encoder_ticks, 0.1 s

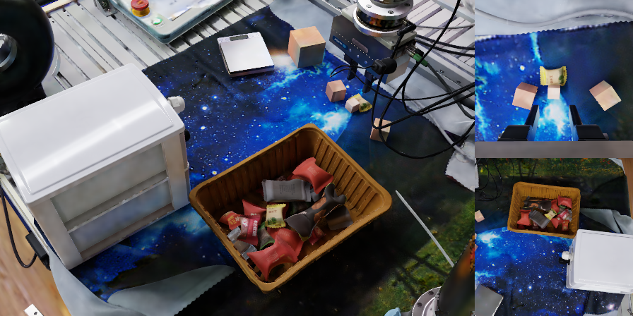R joints -37 -82 103 -110 -91 60, 486 -220 77, 0 -1 -100, -99 12 -1, 35. Camera 123 411 724, 46 -40 -79, -65 -76 1
1632,1109,3219,792,1017,2732,35

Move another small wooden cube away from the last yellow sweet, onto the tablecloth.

1632,1111,3220,791,1017,2733,36
